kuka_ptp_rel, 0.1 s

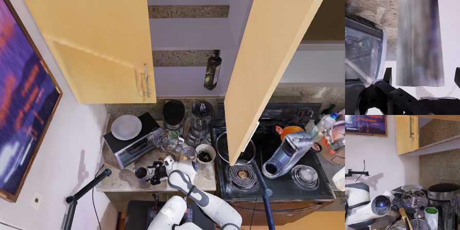R joints 52 -72 -93 -172 -26 141 -84, 303 141 173, 7 87 -49, -100 7 0, 83. Camera -254 -26 1528, 61 0 -79, 0 -100 0

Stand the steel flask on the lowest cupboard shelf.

PTP_REL {A1 3.60, A2 0.83, A3 -2.14, A4 0.13, A5 -0.71, A6 3.05, A7 -0.25}
GRIP(83.2)
